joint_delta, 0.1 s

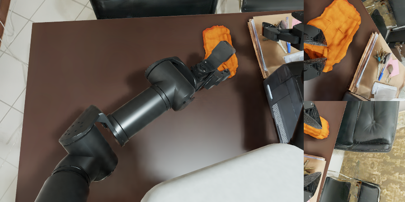R joints -21 -9 -12 -112 34 65 59, 595 -337 205, 79 20 -58, 27 -96 4, 92. L joints -46 0 -65 -63 39 36 1, 522 -215 28, 44 -62 -65, -81 -58 0, 25. Camera 154 64 852, 30 -2 -95, -6 -100 0

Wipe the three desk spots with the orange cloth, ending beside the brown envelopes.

L487500486516515489499475
